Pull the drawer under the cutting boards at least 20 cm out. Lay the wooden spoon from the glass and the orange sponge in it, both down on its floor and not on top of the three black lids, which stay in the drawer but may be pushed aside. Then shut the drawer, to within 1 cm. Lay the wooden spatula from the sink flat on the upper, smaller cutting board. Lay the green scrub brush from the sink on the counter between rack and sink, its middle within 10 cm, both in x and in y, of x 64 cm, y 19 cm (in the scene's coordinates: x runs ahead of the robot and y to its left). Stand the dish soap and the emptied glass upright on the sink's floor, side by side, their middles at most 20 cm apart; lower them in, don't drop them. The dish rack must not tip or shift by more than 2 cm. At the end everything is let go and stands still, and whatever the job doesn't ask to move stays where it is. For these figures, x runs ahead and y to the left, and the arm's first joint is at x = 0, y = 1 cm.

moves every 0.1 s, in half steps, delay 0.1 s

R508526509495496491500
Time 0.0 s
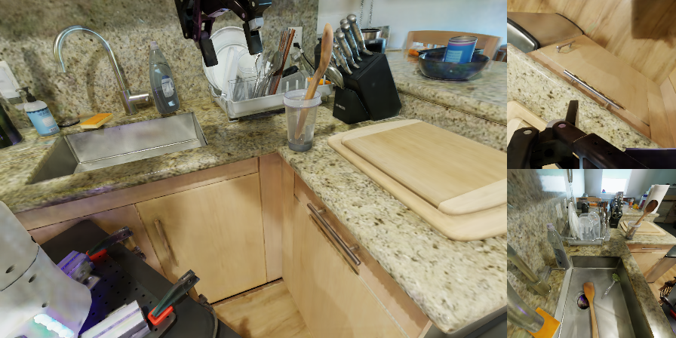C532 R490520344518597486424523561089e384445280

R518550519492492482500
R525574527486488473500
R527588530484488470500
R528592532485486467500
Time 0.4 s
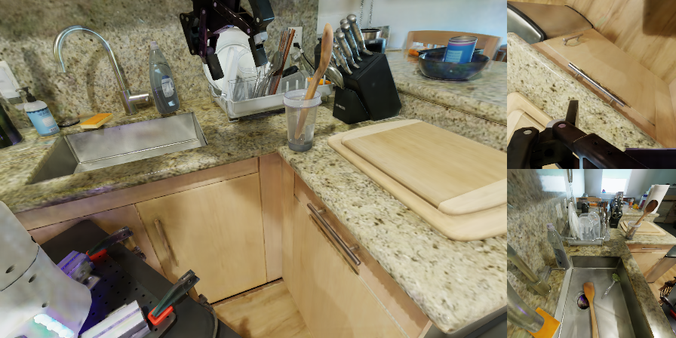C532 R493528348528595483423533555089e385445282

R530590531484486465500
R531586528485488467500
R531586528487488466489
R531586528487488466489
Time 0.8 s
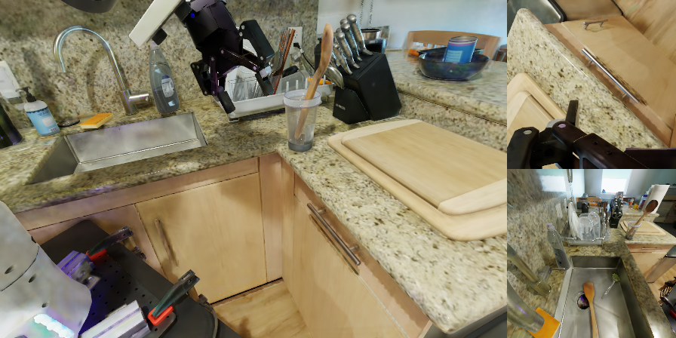C532 R496540352542588479425547547088e388443287

R531586528487488466491
R529590529488488468489
R529592529488486468489
R526592529489486469489
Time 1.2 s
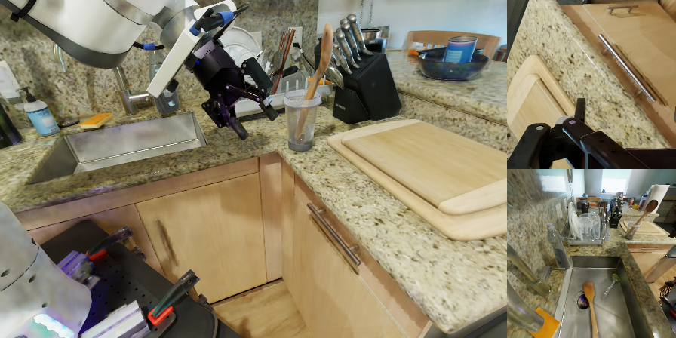C532 R500554356560576475433565536070e395441299

R525596527490486471486
R523598526490486471489
R524598525490488471491
R527596521489488469489
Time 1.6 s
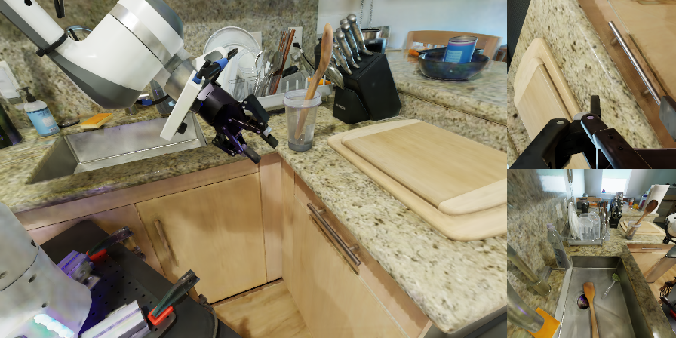C532 R502568358573564476441576526055e406441310

R529596522488488468489
R529592525489488469491
R529596525491488468491
R527598526491486468492
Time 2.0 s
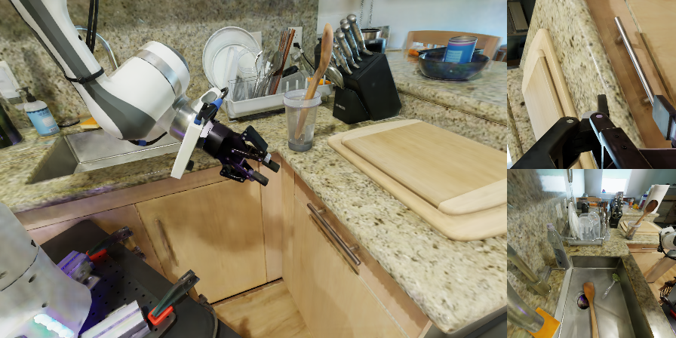C532 R504581358583551476452586516043e421446322

R524586525493488472493
R524590521493486472500
R529592518492486470500
R528576516492488475500
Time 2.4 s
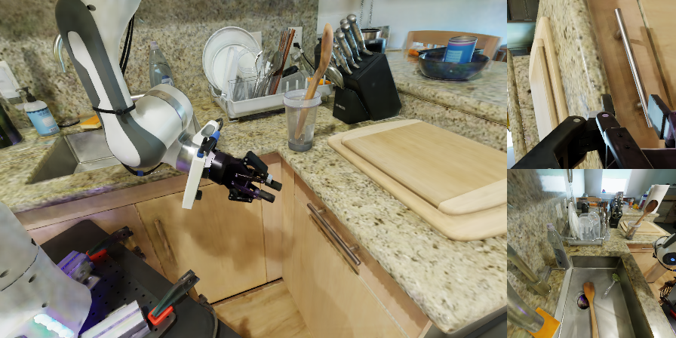C532 R506593359590537480463593508036e435455335

R534582510492488475500
R540576509492488475500
R544568507494488474500
R547556505494490478500
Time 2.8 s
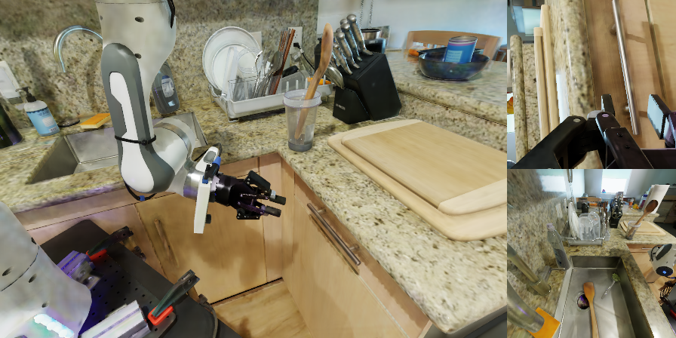C532 R510603358595526483474596501036e445468345

R548542506496492481500
R546526507497492483500
R542516508499494487500
R536510509500494488500
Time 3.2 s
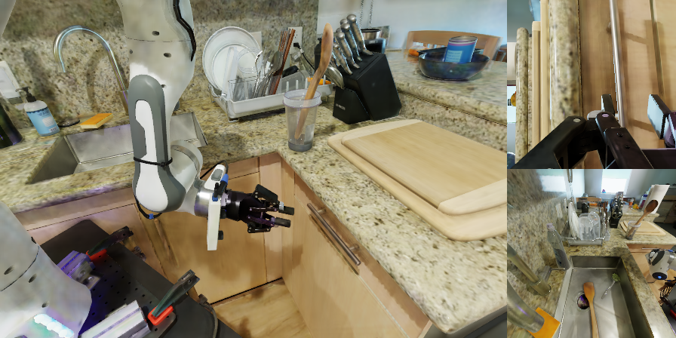C532 R515609357597520485480598497036e450477351

R531506509500494488500
R528504509501494490500
R526506508501494490500
R525506506501494490500
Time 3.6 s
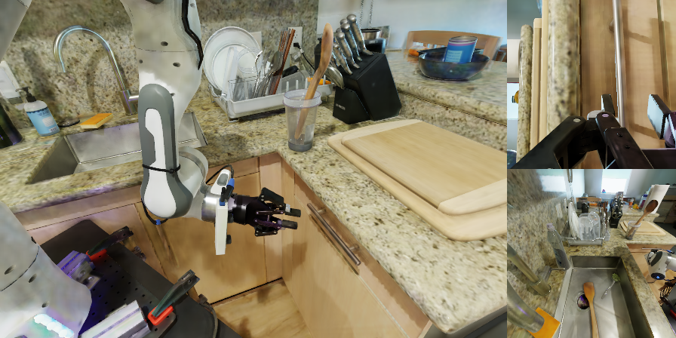C532 R518610357598516486483598496036e451480352

R520504507501494490500
R516502507500496493500
R512500509501496495500
R509498511501496495500
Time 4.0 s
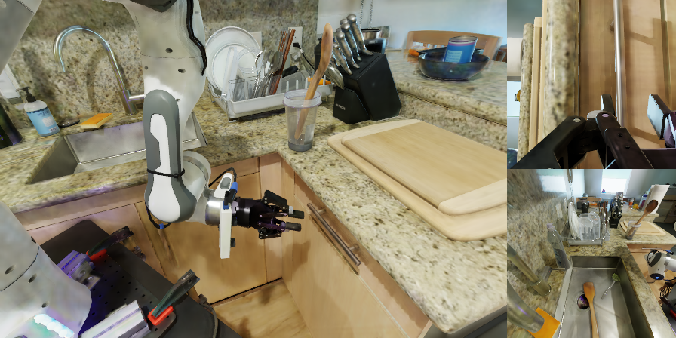C532 R520612357598514486485599495036e452483353

R509496511502496496500
R508496509502496496500
R506496506
R504498502
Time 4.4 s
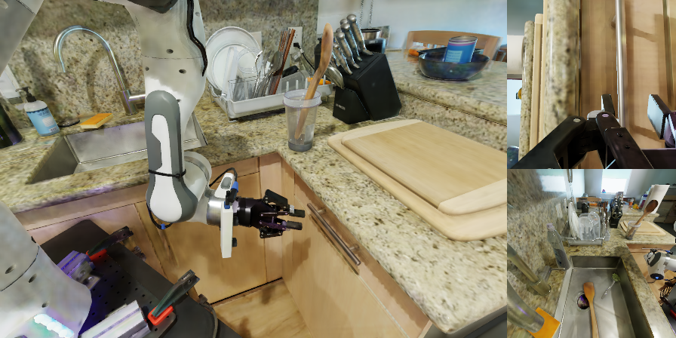C532 R521611358598513488486599495036e452483353

hold
hold
hold
hold
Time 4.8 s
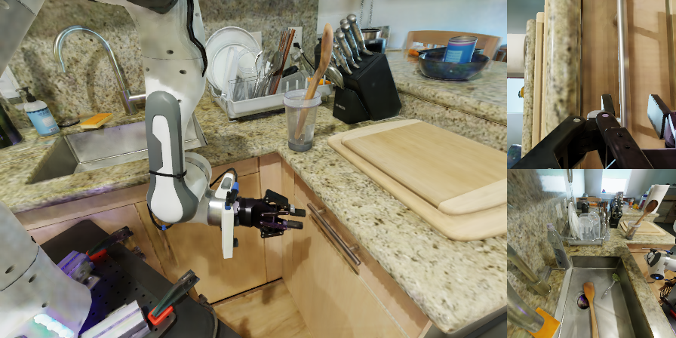C532 R521611358598513488487599495036e452484353

hold
R528506497
R559514493
R556514492
R560520488
R560524488
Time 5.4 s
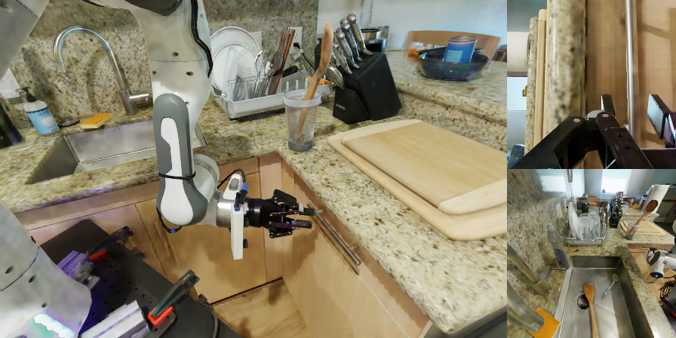C532 R528611358599510489489599495036e453485353

R552522490500502504500
R545520490499504505500
R530518492500504507500
R518516494500502507500
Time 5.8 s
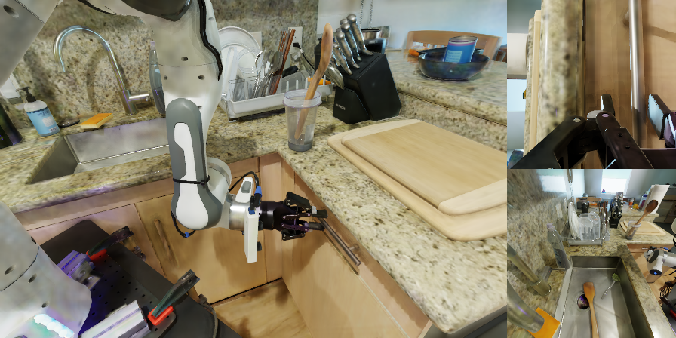C532 R535612357599509489490599496036e456487352

R510514497498502508500
R507512496498502508500
R504512495498502508500
R506512494497502507500
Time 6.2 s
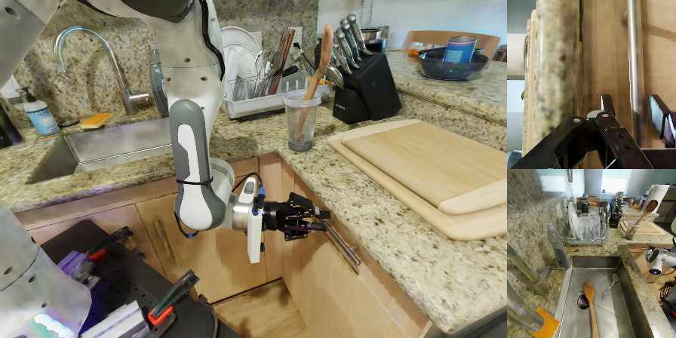C532 R536613357599510489490599496036e456487352

R506508494497502507464
R505504497498502504464
R502502499498502501466
R498498504498500501475
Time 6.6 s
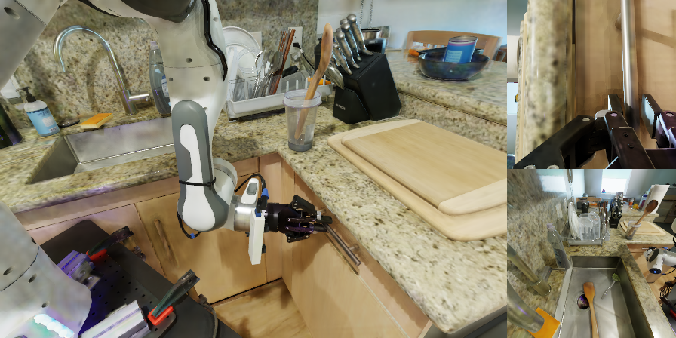C532 R537614356599512488487599496016e457487351

R479498501498500501485
R464496494500500500487
R447496489498500501487
R430494484498500504487
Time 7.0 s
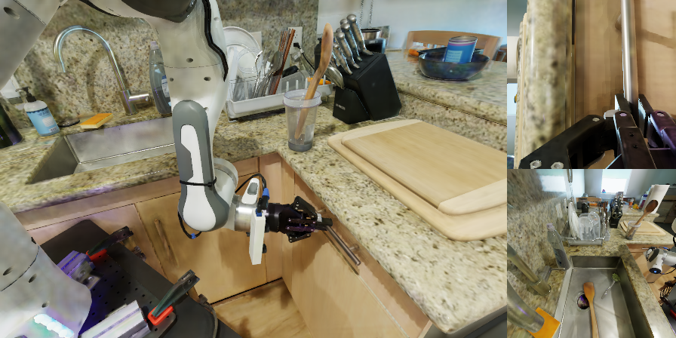C532 R537614356599512488487599495013e457487351

R407496476495502515490
R391496469489504525490
R379498465486506536490
R373498462483506542490
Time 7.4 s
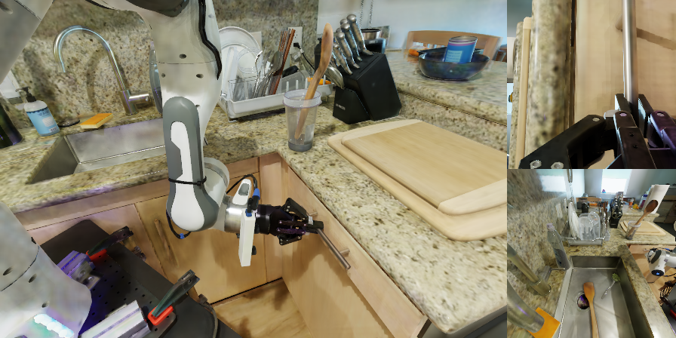C532 R528614353597518487481598491013e455483350

R371498463484506547490
R370498461482506548490
R370498461482506548490
R370498461484506547490
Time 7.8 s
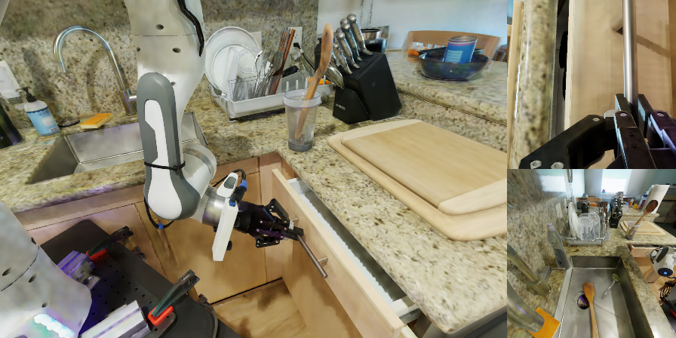C532 R515615348591536482461590484013e450473345

R373498462484508547490
R373498462483508545490
R373498462483508545490
R373498462483506545490
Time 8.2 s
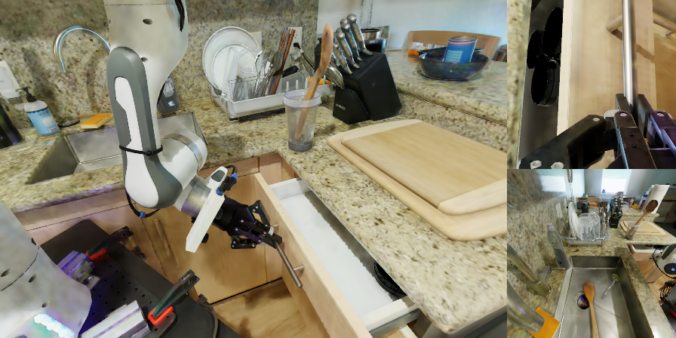C532 R502615343581553475442578478013e445464340

R373498462485506541490
R374498461487506538490
R374496461493504527490
R374496461495504519490
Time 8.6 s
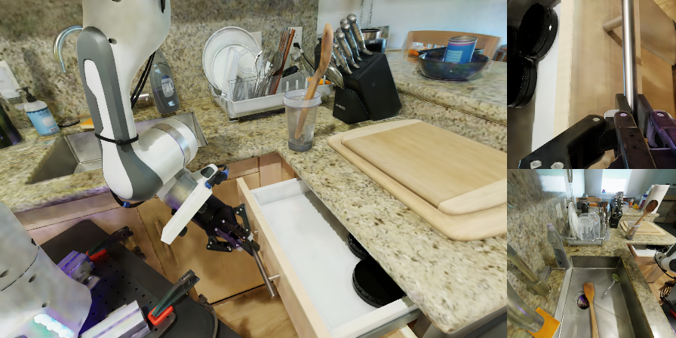C532 R489615339571564469429566473013e441459336

R374496461498504513490
R374494461500504507490
R401494470500504504490
R427494478
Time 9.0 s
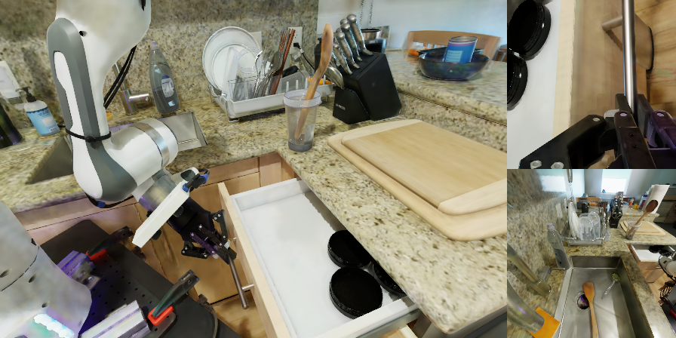C532 R477615335568566468426562472013e438456335

R451494487
R465494493
R471494494503504498490
R471494494503504498490
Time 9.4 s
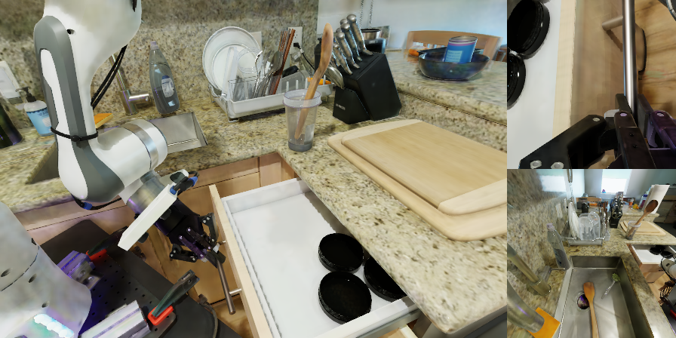C532 R473615333567567467426560471013e436456336

R477496497503504498518
R487498501503504498518
R482486513503502498518
R482472520502502496510
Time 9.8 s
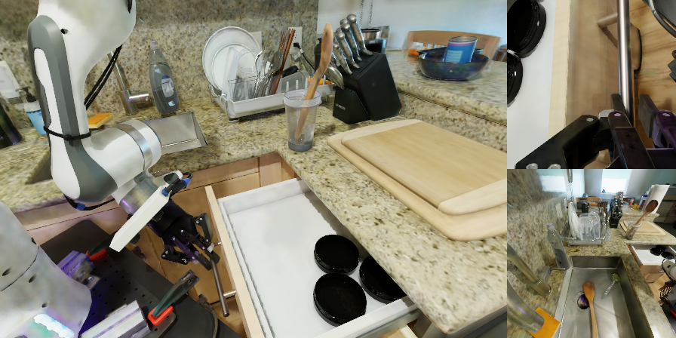C532 R468616334566568468425560473029e433455336

R480460521
R481452523
R482450520
R486452515
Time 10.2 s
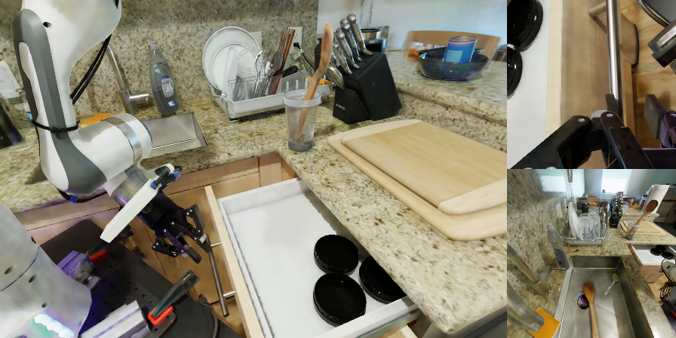C532 R462613338566568468425561475031e429453336

R500462507
R512470500
R519478496
R521484492
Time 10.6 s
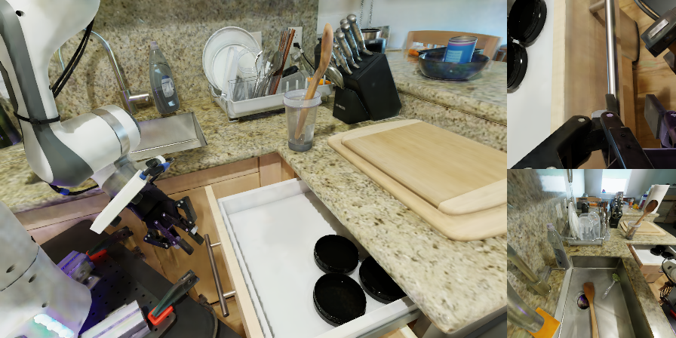C532 R459610340567568469425562475031e424450334

R519486493
R519486493
R519488493
R516490493
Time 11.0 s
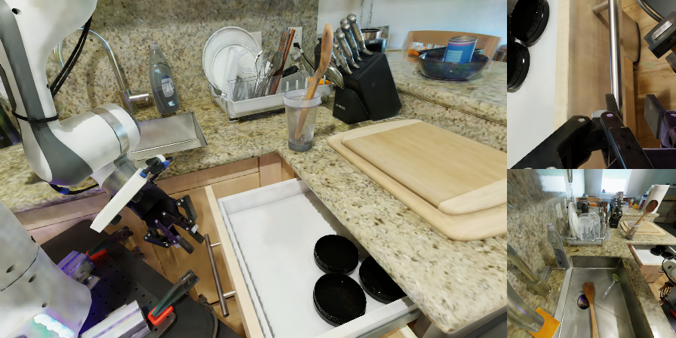C532 R460609340567567469426562474031e423450333

R514494492
R509498492
R504500495
hold
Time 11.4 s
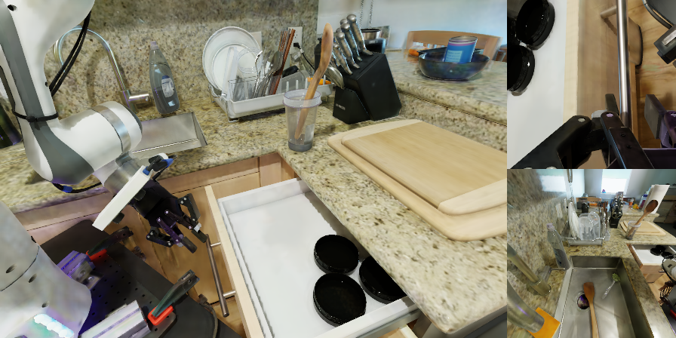C532 R462608339567567468426562474031e423449332

hold
hold
R498478520
R495452538497498499500
R507422570492488495500
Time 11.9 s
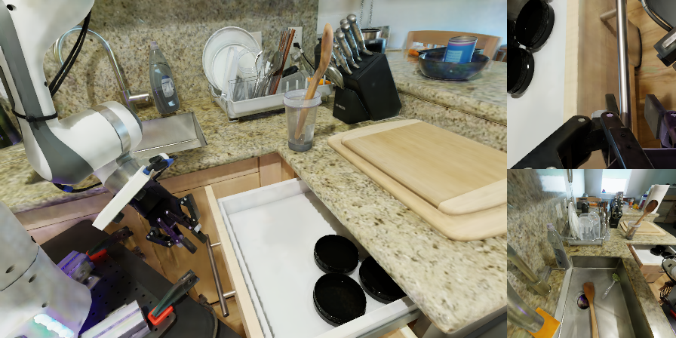C532 R462607339566567466425561474031e422449331

R521402602488478491500
R537390617483472487500
R547388623478470487500
R555392621476470487505
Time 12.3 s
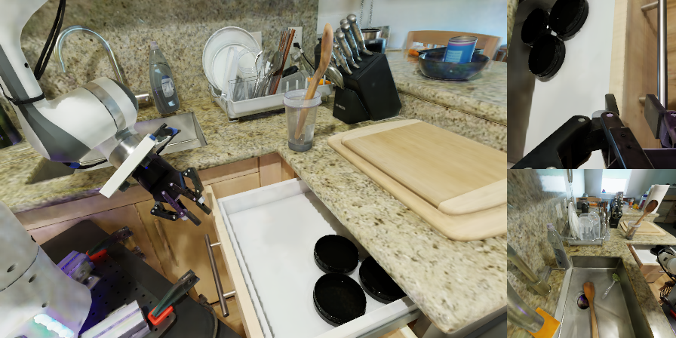C532 R466594350571562467430561463031e414445325

R562398617476470487505
R567402614474470488508
R568404611474470488500
R573404610474470488509
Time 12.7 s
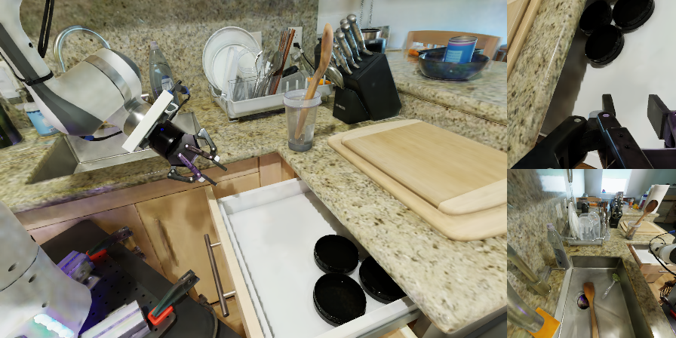C532 R477577367580553471441558444039e409443322

R578404612474468488505
R584404610476468487508
R591404606476468487500
R594404603476470487508
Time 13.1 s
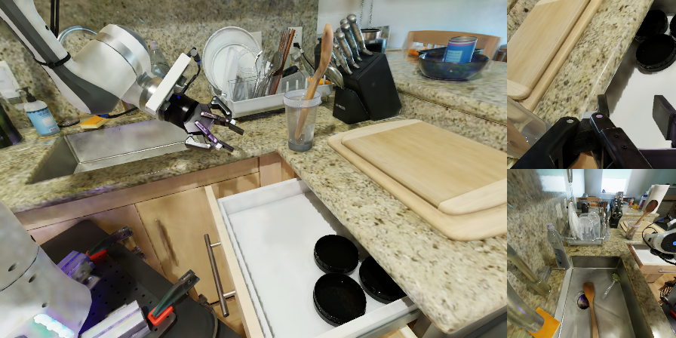C532 R488562381586545477454553429048e409443321

R595404602474470488500
R590412597477472488500
R586420593477472488500
R579438586480474491500
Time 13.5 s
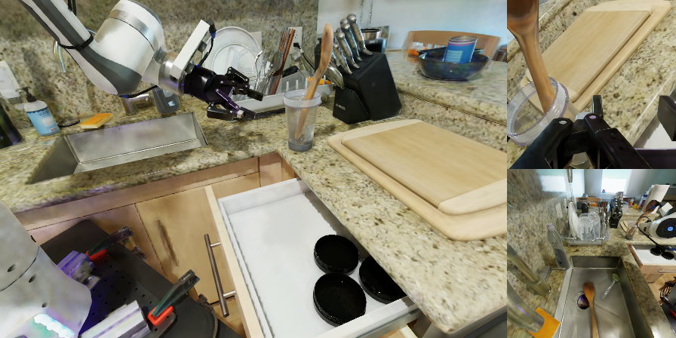C532 R501547393592537483467546417053e410443320

R576452581482476492500
R569480569486480497500
R562502558490484499500
R555518549493486500500
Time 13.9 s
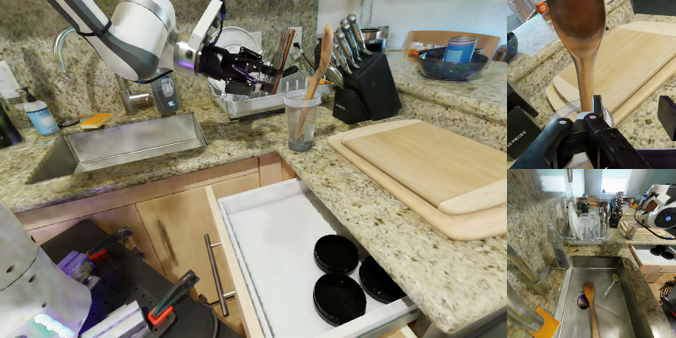C532 R511537399594531488476539411053e412443321

R548526546496488500500
R542526543496488500500
R536524541498490501500
R531524540498490501500
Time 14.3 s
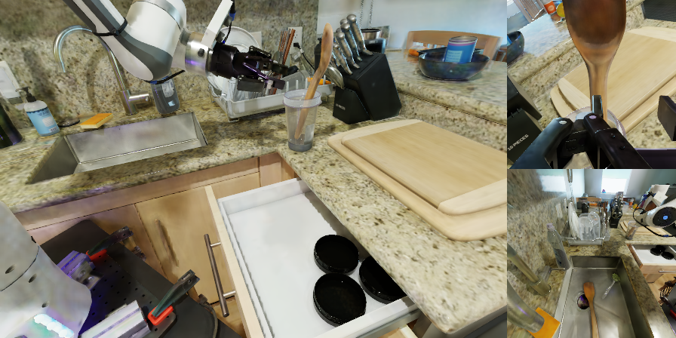C532 R516538400595530490479537409053e414444322

R530522538498490501500
R530522538498490501500
R527524538499490503500
R521524536501492502500
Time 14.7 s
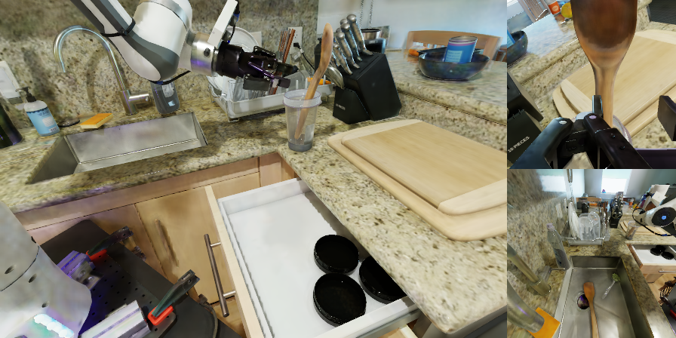C532 R519537401595529491480535408053e416444323

R516524535501492502500
R512524532501492502500
R510524533502492503500
R509524532502494503500
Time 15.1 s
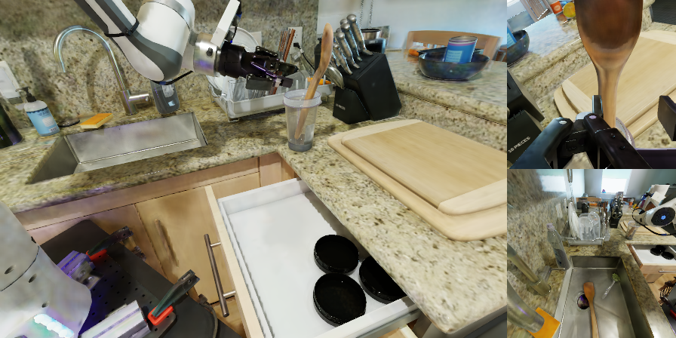C532 R520538402595529492482535408053e417445324

R511522526
R508516518
R504510511
R502504503
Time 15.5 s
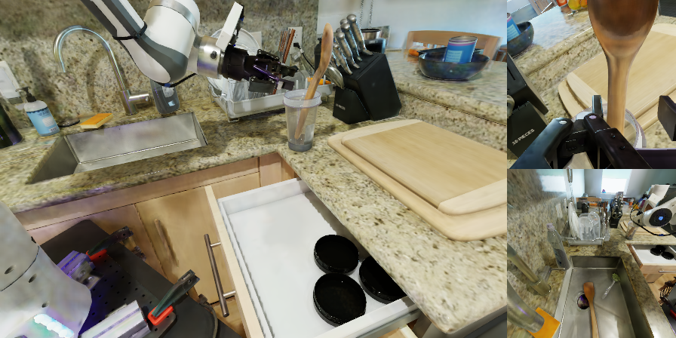C532 R521541405595530494483534408053e419446326

hold
R496496498
R496496498
R495496496
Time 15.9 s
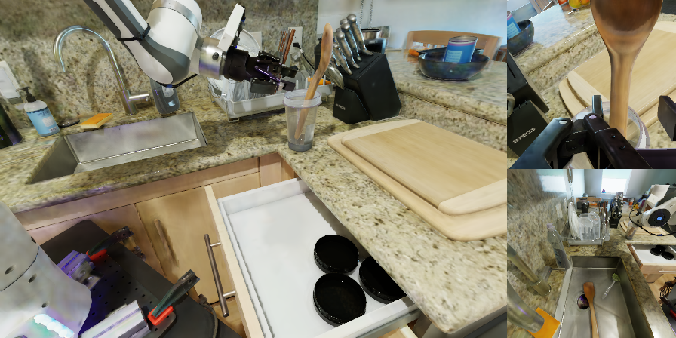C532 R521541406595530494483535408053e420446326

R495496496
R495496496
R495496496
R495496496
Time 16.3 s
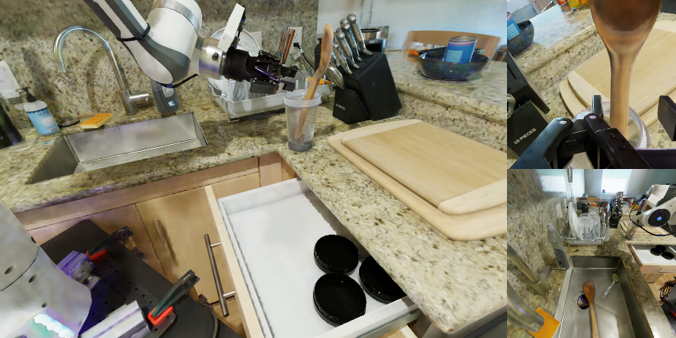C532 R522541406595530494483535408053e420446326

R495496496
R526502496499502498500
R555508498499506498500
R555508498499508498500
R564518502498506501500
R566528505
R559530509
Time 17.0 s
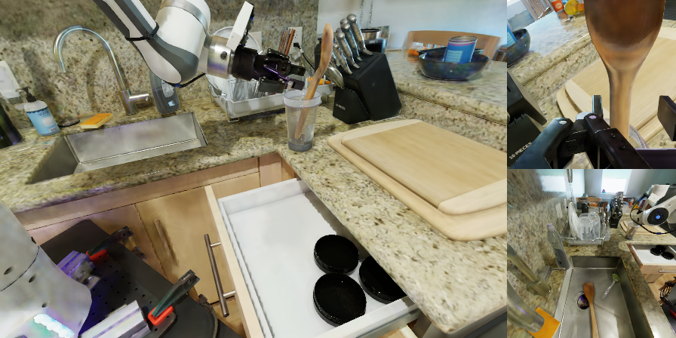C532 R528540404595529492481536409053e422447327

R552528509
R538524510
R526520512
R520516514
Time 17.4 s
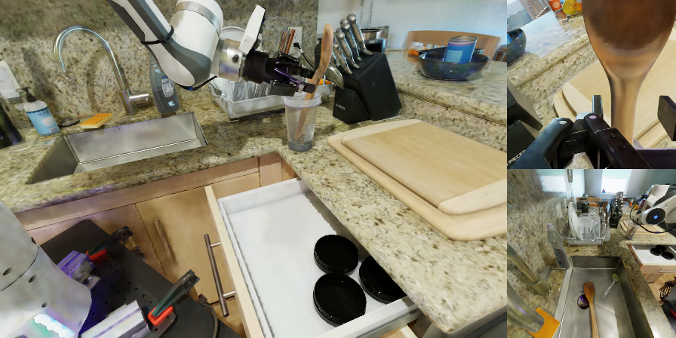C532 R534542403595529491481535408053e425448329

R517514513
R516514511500500500460
R515514510498500501460
R514514508498502501460
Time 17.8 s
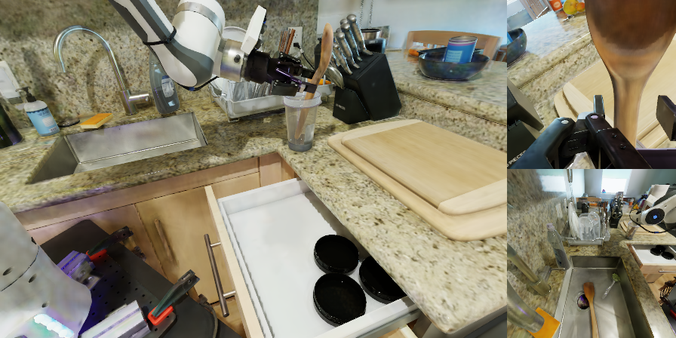C532 R534542404595529491481535408041e426449329

R514514508498502501460
R512514509498502501468
R511514507498502501475
R508512505498500501476
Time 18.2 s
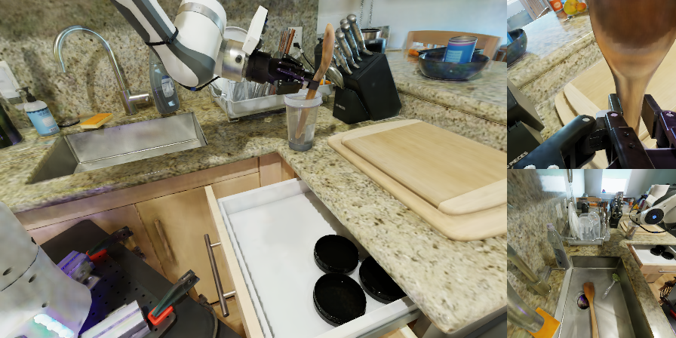C532 R535542404595529491481536409025e426449329

R504512502498500501476
R500512500
R497512499
R497512499
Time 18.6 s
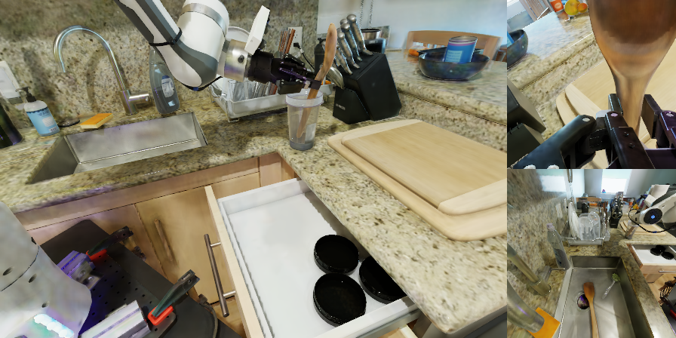C532 R536542405595529491481536409025e427449330

R496512498
R496512498
R496512498
R495500496
R492490495
R493460488
R494432482
R496400477
R496370470
R494352466
R490348464
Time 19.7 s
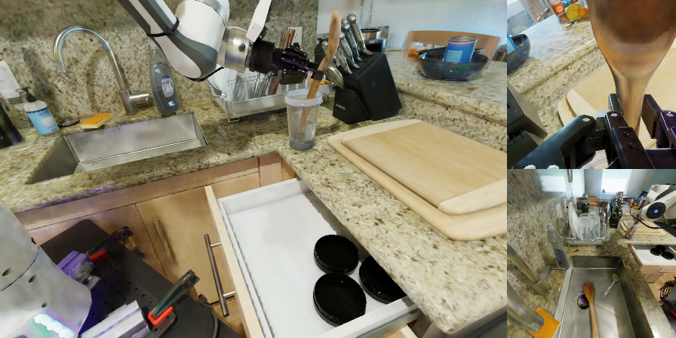C532 R537535404595529491481535408025e424448327

R487352463
R486358462
R486362462
R486362462
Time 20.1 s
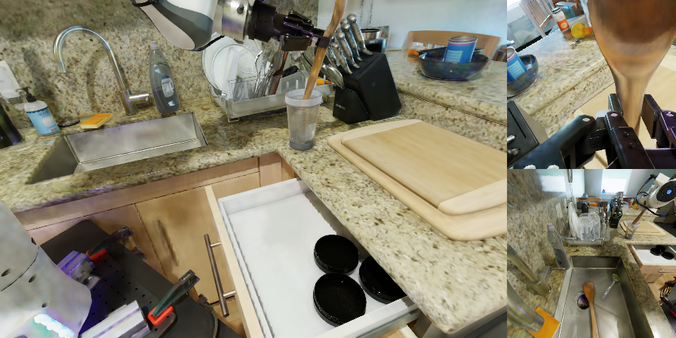C532 R538517401595529491481535408025e417444320

R486394469
R486426476
R484454481
R485472486
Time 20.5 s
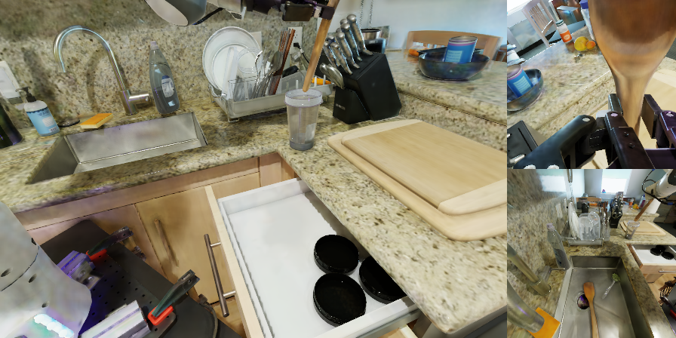C532 R538505398595529491481535408025e412442315

R487478487
R488484488
R491492489
R493498492
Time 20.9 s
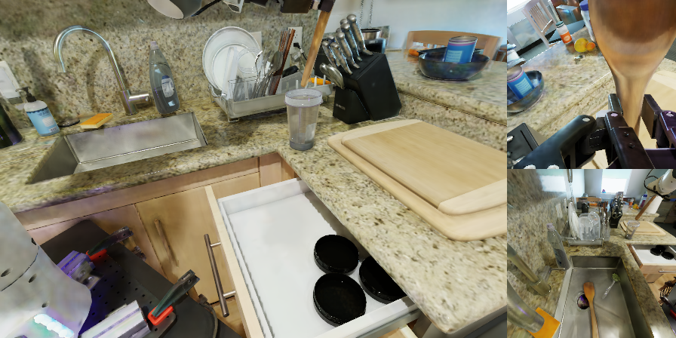C532 R537502397595529491481535408025e410442313

R497502495
hold
hold
hold
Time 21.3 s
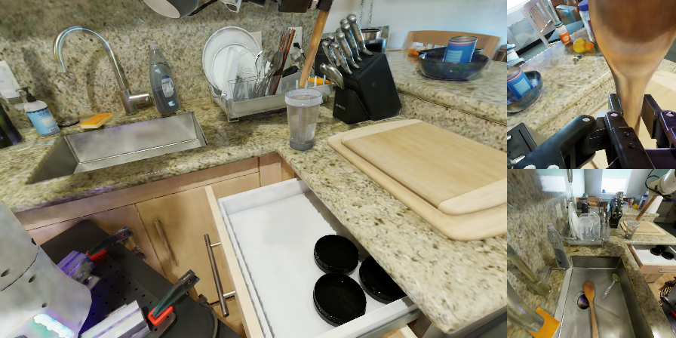C532 R536502396595529491481535408025e409441313

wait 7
R495482484506504510490
R491462466510510520490
R480464442512512528490
R469472425513512530490
